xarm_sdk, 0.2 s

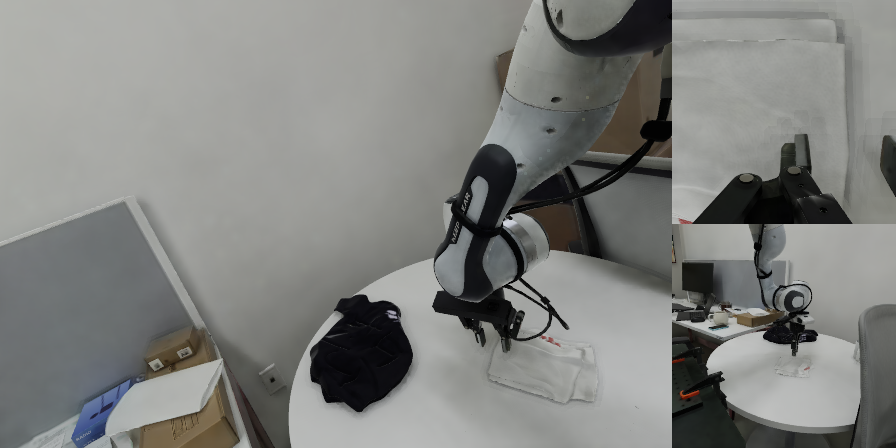R 631 27 38, 0 1 -100, 80 60 0, 40. Camera 96 314 596, 94 -10 -32, -20 -93 -32
arm.set_servo_cartesian([631.1, 27.4, 38.1, 179.8, -0.2, 126.7])
arm.set_gripper_position(406)

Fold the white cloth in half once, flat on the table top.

arm.set_servo_cartesian([633.7, 26.8, 31.1, 179.8, -0.3, 126.7])
arm.set_gripper_position(400)
